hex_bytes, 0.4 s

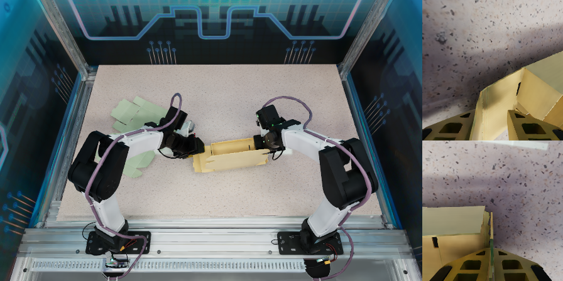R 193 912 500, -5 95 32, 99 0 15, 0. L -48 908 478, 57 81 13, 82 -58 3, 24. Camera 946, 0 86 50, 100 0 0

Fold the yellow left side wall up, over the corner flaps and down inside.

7FC80080A80A7F980AFFF7E677880E8007E380EFFF
